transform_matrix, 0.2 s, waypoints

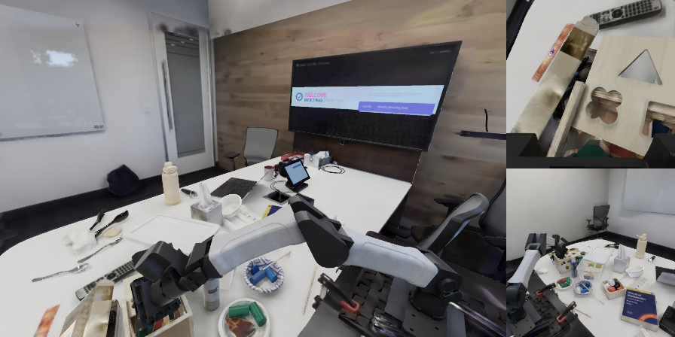R 495 441 121, 64 31 -70, 10 -94 -33, 36. Camera 87 534 648, 62 -71 -34, -75 -66 3
matrix: 0.758 0.103 0.644 0.495 -0.139 -0.939 0.314 0.441 0.637 -0.328 -0.698 0.121; gripper: 0.036

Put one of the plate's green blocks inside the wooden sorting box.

matrix: 0.763 0.101 0.638 0.495 -0.133 -0.942 0.308 0.437 0.632 -0.320 -0.706 0.116; gripper: 0.000
